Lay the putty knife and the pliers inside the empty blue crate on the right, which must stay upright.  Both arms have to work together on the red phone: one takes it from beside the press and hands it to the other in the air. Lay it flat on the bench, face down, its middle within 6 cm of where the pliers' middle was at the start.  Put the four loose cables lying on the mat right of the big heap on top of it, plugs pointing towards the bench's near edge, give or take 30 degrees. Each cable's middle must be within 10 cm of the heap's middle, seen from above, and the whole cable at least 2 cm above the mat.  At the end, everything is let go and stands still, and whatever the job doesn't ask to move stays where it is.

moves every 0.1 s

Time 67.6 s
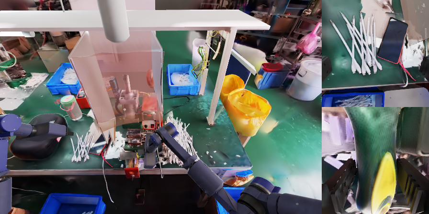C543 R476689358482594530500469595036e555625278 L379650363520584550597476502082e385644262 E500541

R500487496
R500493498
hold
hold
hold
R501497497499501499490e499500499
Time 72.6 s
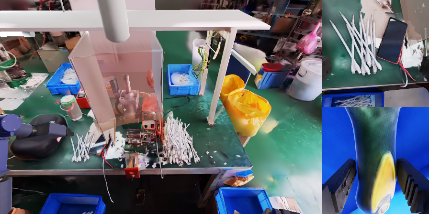C543 R636779290515599495566494575036e615651227 L379650363520584550597476502082e385644262 E500541

R493534507506499500490e485502524
R491529504505499500490e486501520
R489522502504499499490e488501517
R490515502503499499490e492500512
R494509501e495500508
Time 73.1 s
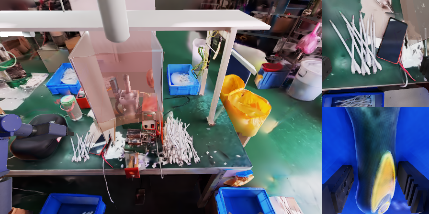C543 R632794292516599504564487576036e608652237 L379650363520584550597476502082e385644262 E500541

R498503502e498500503
hold
hold
hold
hold
R500500500501500500540
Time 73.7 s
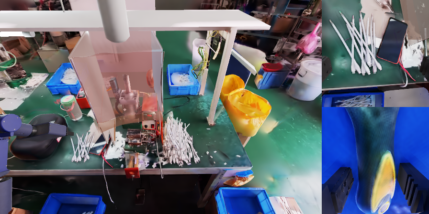C543 R631794292516599504564487576036e608652239 L379650363520584550597476502082e385644262 E500541

R500500500501500500540
R500500500500500500540
R500500500500500500523
R500500500500500500506
hold
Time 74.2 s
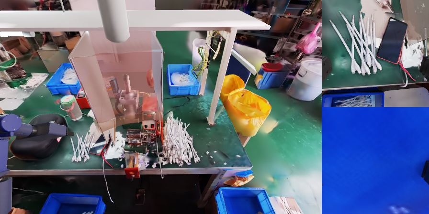C543 R632794293516599505564486576081e608652238 L379650363520584550597476502082e385644262 E500541

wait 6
R500498501500501501500e502500499
R501494504500505502500e504500498
R502489507499510504500e507499499
R501484510499515506500e511498499
R499477515499518508500e514498498
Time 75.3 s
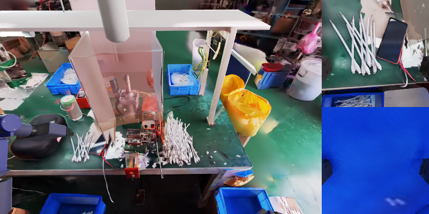C543 R631788297508600501578493563081e612651238 L379650363520584550597476502082e385644262 E500541

R494471516497520510500e516497498
R488465518496521512500e519496498
R482458518496520514500e520495497
R477452516495519515500e520495496
R472447512493517516500e520494497
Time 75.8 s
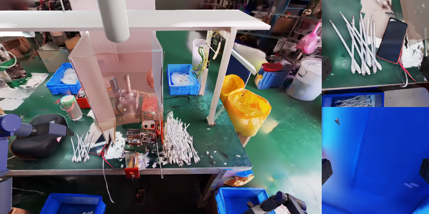C543 R622766305482598494594519528081e621649236 L379650363520584550597476502082e385644262 E500541

R468443508491514516500e521494499
R467441503490511516500e520493499
R468442497489508515500e518493499
R471445492489505512500e516494498
R476450489490502510500e514494498
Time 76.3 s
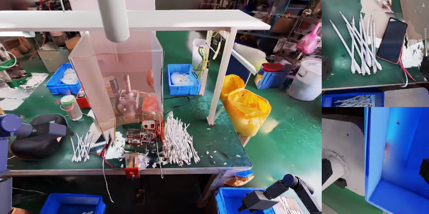C543 R605736304455587480588546505081e630646236 L379650363520584550597476502082e385644262 E500541

R481458488492501508500e512495498
R487468490494500506500e509496498
R493482493496499503500e505498500
R498494497e502499501
R499499500
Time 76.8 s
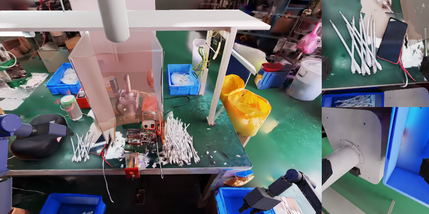C543 R600725300450582473585553501081e634644235 L379650363520584550597476502082e385644262 E500541

hold
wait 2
R496498502500501501500e498501501
R484492509499503502500e492503504
R470483518499506503500e484506509
R456473527499508505500e476508513
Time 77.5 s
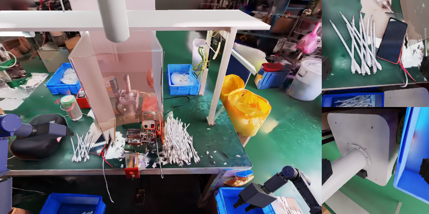C543 R594722303446580474584554496081e631645237 L379650363520584550597476502082e385644262 E500541

R445464533498510506500e469509518
R437454538497511507500e463508522
R432445539497511509500e458507525
R431437538496511510500e454504527
R432430536495511510500e451501529
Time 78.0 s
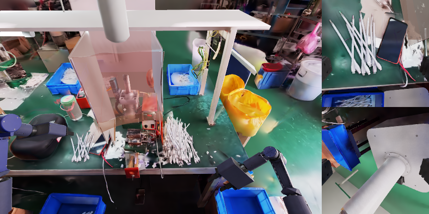C543 R557692323430569482571565472081e608649249 L379650363520584550597476502082e385644262 E500541

R434425532495511509500e450498529
R439423527494510509500e451494528
R445423521494508509500e452490528
R451425516494507508500e455488525
R458431511494506508500e459487522
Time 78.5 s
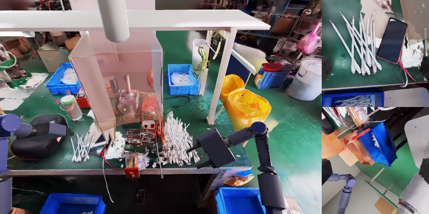C543 R528653334418555487554569452081e584645263 L379650363520584550597476502082e385644262 E500541

R466440507495505507500e464487518
R474451503496504505500e471488514
R482463501497503504500e479490510
R490478501498501502500e488494506
R496492501e495497503
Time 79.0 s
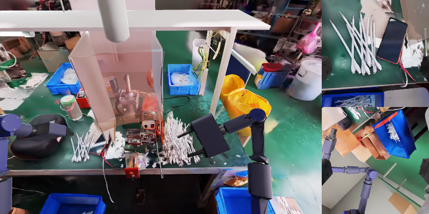C543 R518633335413549489546569445081e572640269 L379650363520584550597476502082e385644262 E500541

hold
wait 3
L502502501499501500500e500499502
L507508507498503500500e501497506
L514515514496505501500e502495511
L520521519495507502500e502492516
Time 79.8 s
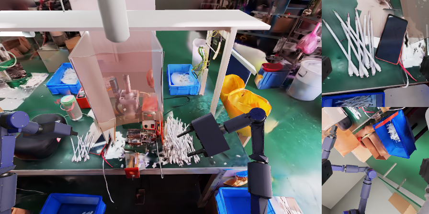C543 R517633336413549489546569445081e572640269 L383655366522586545597477498082e385642265 E500541

L525526522493509502500e504489520
L527530523492511502500e504487524
L528531523492511502500e505485525
L527533519491510503500e505484525
L524533516491510503500e505482525
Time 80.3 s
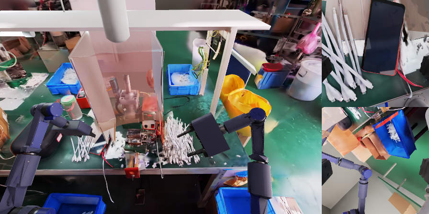C543 R517633336413549489546569445081e572640269 L397672377525593527596480482082e387635277 E500541

L520532512491510503500e505482524
L516528509492509503500e505483522
L512524506493507503500e505484519
L508520503494505503500e504487515
L504514502496504502500e502490511
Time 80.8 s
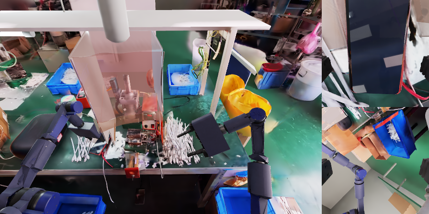C543 R517633336413549489546569445081e572640269 L404686381522597510594481472082e389627287 E500541

L502508501498503501500e501494507
L501502500e501497503
hold
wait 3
L500502500
L500504499
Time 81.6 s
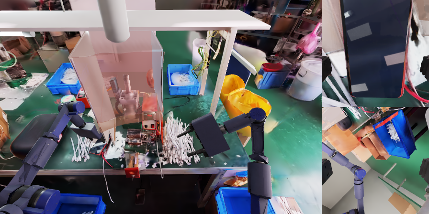C543 R517633336413549489546569445081e572640269 L404687381522597509594481470082e390626288 E500541

L500504499
L501504499
L501504498
L500503499
L500503500
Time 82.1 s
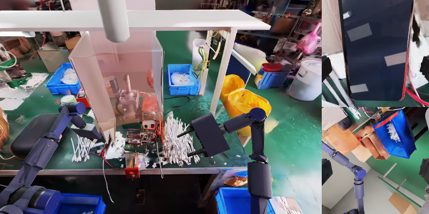C543 R517633336413549489546569445081e572640269 L404688381522597509594482470082e390627288 E500541

L501504500
L501504500
L501504501
L501504500
L501504500
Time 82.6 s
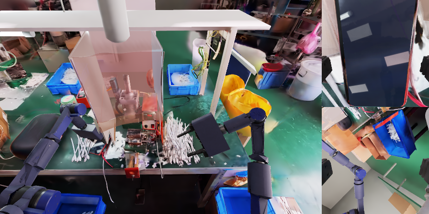C543 R517633336413549489546569445081e572640269 L405690381522597509594481470082e390627288 E500541

L501502500
hold
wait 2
L500504499
L501507499
L502509500
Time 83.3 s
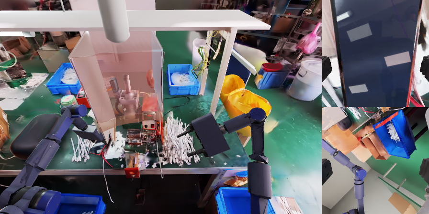C543 R517633336413549489546569445081e572640269 L405692381522597509594481470082e390627287 E500541

L502509501
L502509500
L502508500
L501505500
L500502501499500501460
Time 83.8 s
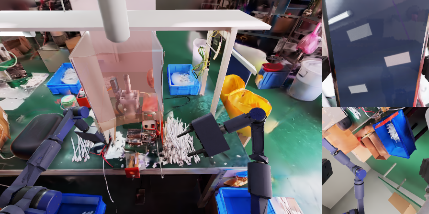C543 R517633336413549489546569445081e572640269 L406695382522597509594482470080e391627288 E500541

L500501500499501501460
L500501500500500500460
L500501500500500500460
L500501499500500500460
L499496498
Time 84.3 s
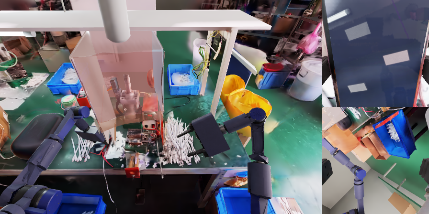C543 R517633336413549489546569445081e572640269 L406695382522597509594482470079e391626288 E500541

L498490497
L498488496
L499487497
L498487496
L499490498
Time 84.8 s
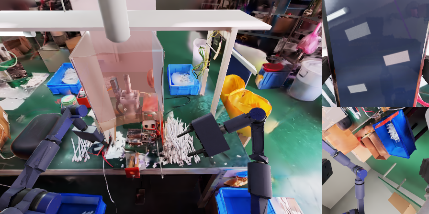C543 R517633336413549489546569445081e572640269 L406690379521597508594482470079e391628286 E500541

L499496499
hold
hold
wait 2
L501499498499499498490e498501499
L503494489498496494490e493505494
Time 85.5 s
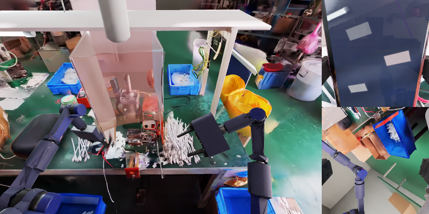C543 R517633336413549489546569445081e572640269 L406688378524597508594479471079e389629285 E500541

L503486478496492489490e487511486
L503480467494491485490e481515480
L502472459492491483490e477516475
L500466451491492483490e475517472
L498462444491494484490e474516468
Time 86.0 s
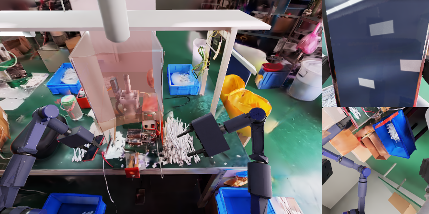C543 R517633336413549489546570445081e572640269 L408673357550587502586450491079e379636274 E500541

L496462440492497487490e474515467
L494464441493500490490e476512469
L493469446494501492490e479508473
L494477456495502495490e484506479
L496487473497502498490e491503487
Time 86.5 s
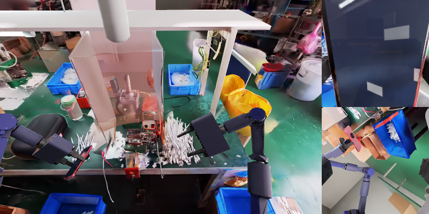C543 R517633336413549489546570445081e572640269 L405658331562578492578437498079e369641260 E500541

L498496490e497501495
hold
hold
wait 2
L507501500500500498490e502502498
L526503500500500493490e509505495
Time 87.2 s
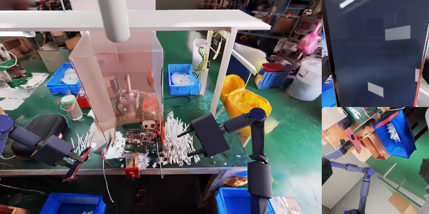C543 R517633336413549489546570445081e572640269 L407657329565576492576435498079e370642258 E500541

L551505498499500487490e518509490
L574505495497500480490e527513485
L590501491495498475490e535515480
L601493488493496471490e541516474
L606484485490494468490e545514470
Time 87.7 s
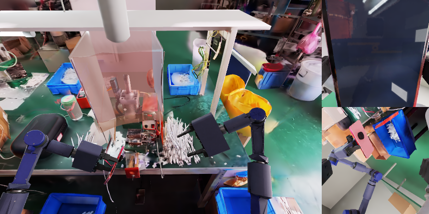C543 R517633336413549489546570445081e572640269 L451656327591541492541409506079e386648249 E500541

L604475485487492466490e547512467
L596467487484490466490e548508465
L585463491481488467490e548504464
L572463496479488470490e546500465
L558467500478489474490e543497468
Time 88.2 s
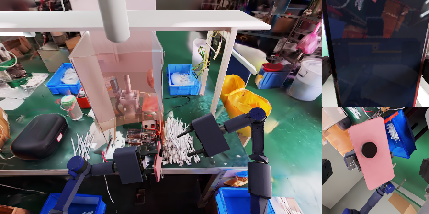C543 R517633336413549489546570445081e572640269 L496638324598483509480410539079e410651232 E500541

L545473503479490477490e538495471
L534479504482491482490e531494475
L524486504486493487490e522494481
L513492502492496492490e513496490
L505497500497499497490e505498496
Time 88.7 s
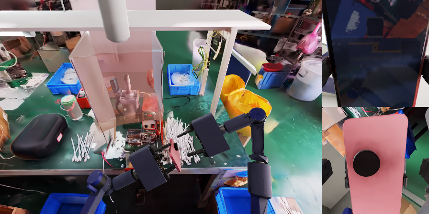C543 R517633336413549489546569445081e572640269 L509630326589463527454430554079e423649222 E500541

hold
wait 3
R499501499500501501500
R498503498
R497504498501500501500
R497503499e511505496
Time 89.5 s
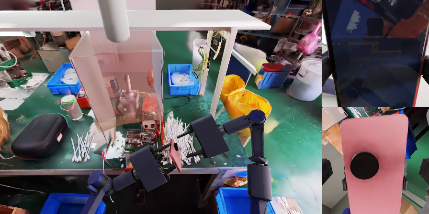C543 R516634335413548490545570445081e571641267 L509630326589463528454430555079e423649222 E500541

R497503498e513505496
R499503499500501501500
R498502499
R497502499
R496502500e507501500
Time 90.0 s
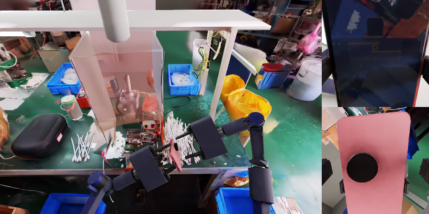C543 R515635335412547490544571445081e574642266 L509630326589463528454430555079e423649222 E500541

R496502500e509502500
R497502500
R497502499
R498501500
hold
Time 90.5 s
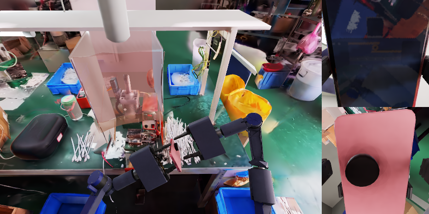C543 R514635335412547491544571445081e576642265 L509630326589463528454430555079e423649222 E500541

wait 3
R498501500
R495501500
R495501500
R496501500
R497502500
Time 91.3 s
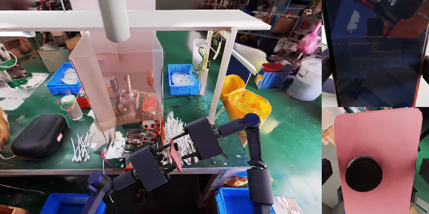C543 R512636335412547491544571445081e575642265 L509630326589463528454430555079e423649222 E500541

R497502500
R496502500
R496502500
R497502499
R497502500
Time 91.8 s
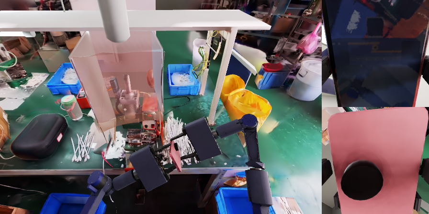C543 R510637335412547491544571445081e574642265 L509630326589463528454430555079e423649222 E500541

R496502500
R496502500
R497502499
R497502499
R498501500500500500460
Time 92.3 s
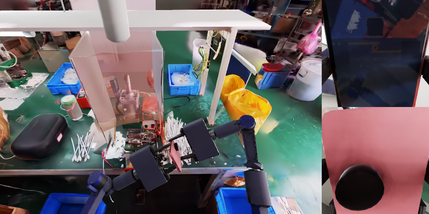C543 R508638334412547491544571445079e574643264 L509630326589463528454430555079e423649222 E500541

R499500500500500500460
R500500500500500500460
R500500500500500500460
R500500500500500500460
hold
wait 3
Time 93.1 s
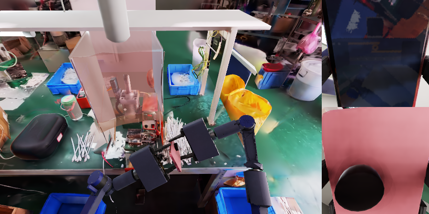C543 R508638334412547491544571445077e573643264 L509630326589463528454430555079e423649222 E500541

L500500500500500500514
L500501500500500500504
L500500500
hold
hold
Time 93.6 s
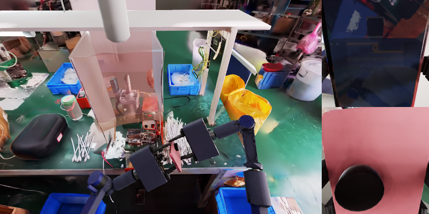C543 R508638334412547491544571445077e573643264 L509630326589463528454430555083e421649221 E500541

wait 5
L472514494e485504491
L421536479e458509474
L409539474e452509469
L453519485e475503482
L491504496
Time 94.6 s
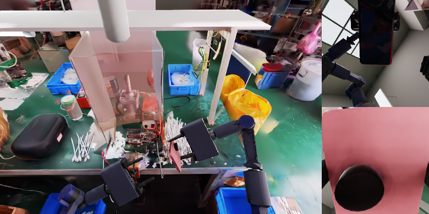C543 R508638335412547491544571445077e574642264 L482642317589463528454430555083e409651213 E500541

hold
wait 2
R502509505502499496490e506499505
R509534518507496486490e519497514
R526564535514493474490e536493525
R552586549518491464490e550488532
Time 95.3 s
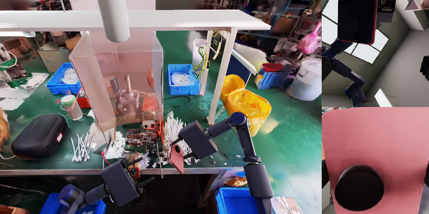C543 R516658344429570493566563459077e584640271 L483642317589463528454430555083e409651213 E500541

R585594558520488457490e559481536
R617588561519486453490e561475535
R632566557515486455490e556472530
R622541545510488462490e545474522
R582518528506492476490e528483513
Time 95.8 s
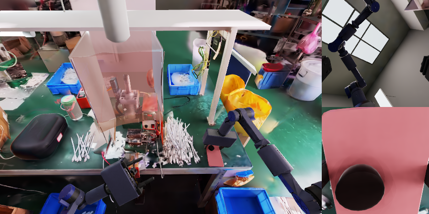C543 R569693371493599508599508491077e610629286 L483642317589463528454430555083e409651213 E500541

R533505511502497491490e512493504
R506500502
hold
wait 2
R500503501
R500506500
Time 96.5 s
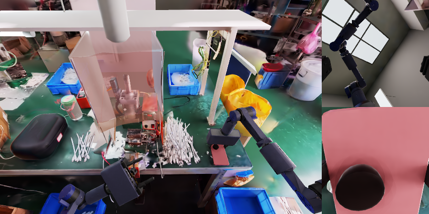C543 R577694374500600509600501493077e612628287 L483642317589463528454430555083e409651213 E500541

R500507500
R500506500
R500505500
R500505500
R500503500
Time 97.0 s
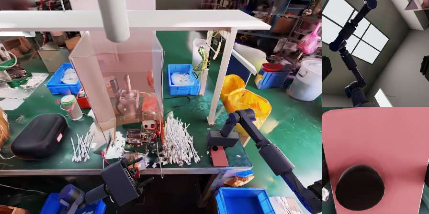C543 R577697374500600509600501493077e612628287 L483642317589463528454430555083e409651213 E500541

R500501500500500500514
R500500500500499500506
hold
hold
hold
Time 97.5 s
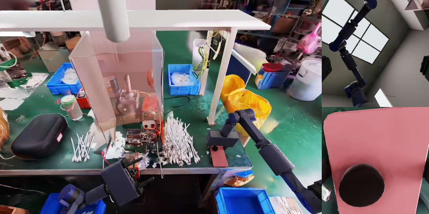C543 R577697374499600509600501494082e612628287 L483642317589463528454430555083e409651213 E500541

hold
R500495499
R500489499
R499487499
R500492499
hold
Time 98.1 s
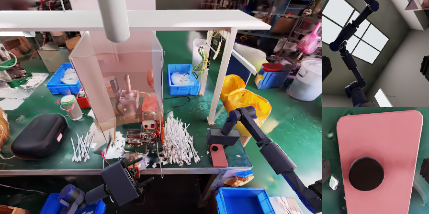C543 R576693374499600510600501494082e612627287 L483642317589463528454430555083e409651213 E500541

hold
hold
R499496501502500500500e501501498
R497484502505500500500e505503495
R495468503509499499500e509503493
R493457500511497499500e512504491
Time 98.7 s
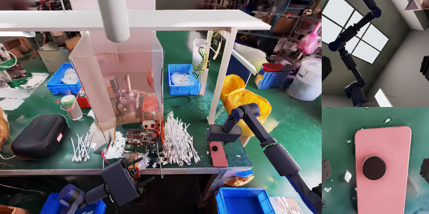C543 R575685375499598517600502495082e614628286 L483642317589463528454430555083e409651213 E500541

R492451495513496499500e514505489
R492450490513497499500e515505488
R492455486512497499500e513504489
R493465487510498499500e511503491
R496479490506499499500e507502494
